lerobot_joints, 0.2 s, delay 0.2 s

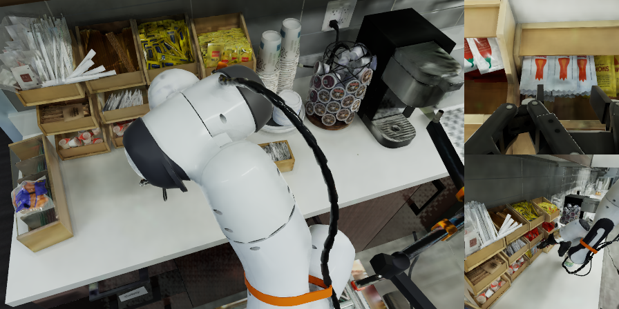R joints 36 32 -26 -132 12 207 12, 675 71 111, 72 -8 -69, 11 99 0, 53. Camera -100 158 904, 58 -19 -79, -30 -95 1
{"j1.pos": 35.9, "j2.pos": 32.4, "j3.pos": -25.6, "j4.pos": -131.9, "j5.pos": 11.9, "j6.pos": 206.6, "j7.pos": 12.0, "grip.pos": 59}

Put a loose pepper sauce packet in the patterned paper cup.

{"j1.pos": 34.1, "j2.pos": 35.9, "j3.pos": -24.1, "j4.pos": -126.4, "j5.pos": 12.7, "j6.pos": 200.0, "j7.pos": 13.0, "grip.pos": 59}
